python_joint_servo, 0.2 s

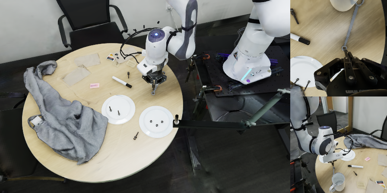R joints -22 39 3 -140 -56 179 -37, 401 -62 83, -1 0 -100, -95 31 1, 7. Camera 546 524 925, -9 -53 -85, -99 16 0
arm.servo_j([-0.389, 0.689, 0.048, -2.435, -0.984, 3.119, -0.645])
arm.gripper.move(0.007)

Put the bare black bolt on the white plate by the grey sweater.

arm.servo_j([-0.396, 0.682, 0.054, -2.439, -0.975, 3.114, -0.651])
arm.gripper.move(0.000)
